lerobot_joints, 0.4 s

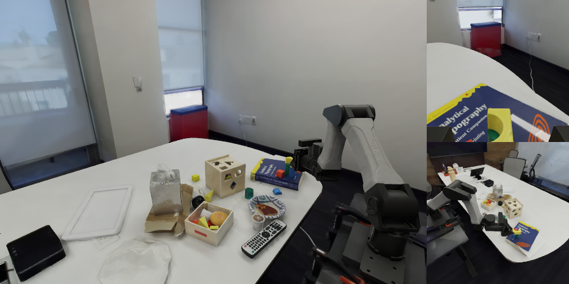R joints -54 147 63 75 -17 -2, 366 -420 122, 79 -59 -14, -60 -80 0, 26. Camera 42 539 602, 61 -71 -36, -76 -65 -2
{"j1.pos": -53.7, "j2.pos": 146.8, "j3.pos": 63.2, "j4.pos": 75.1, "j5.pos": -16.6, "j6.pos": -2.2, "grip.pos": 36}

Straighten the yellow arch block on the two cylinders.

{"j1.pos": -53.6, "j2.pos": 145.8, "j3.pos": 63.0, "j4.pos": 75.1, "j5.pos": -16.6, "j6.pos": -2.2, "grip.pos": 22}
